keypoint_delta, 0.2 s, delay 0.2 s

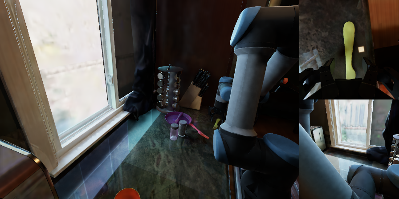R 468 526 848, 0 100 0, 83 0 -56, 55. Camera 551, 1 40 92, 100 -1 0

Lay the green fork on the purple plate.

R500504500503500495496500500
